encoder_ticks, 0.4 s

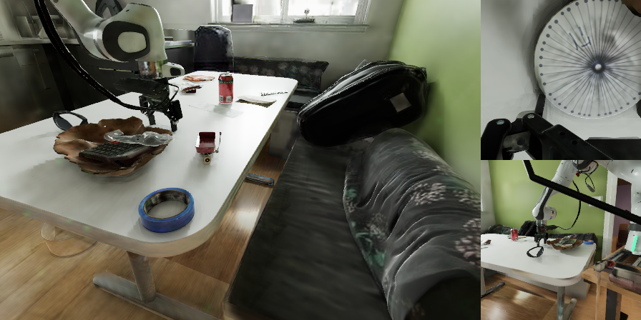R joints 24 49 -12 -97 17 148 -14, 653 153 0, 3 1 -100, -27 96 0, 89. Camera 263 -514 307, 66 56 -50, 65 -76 3
2325,2607,1916,944,2242,3734,1891,89

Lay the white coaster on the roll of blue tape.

2327,2603,1916,939,2243,3733,1889,89
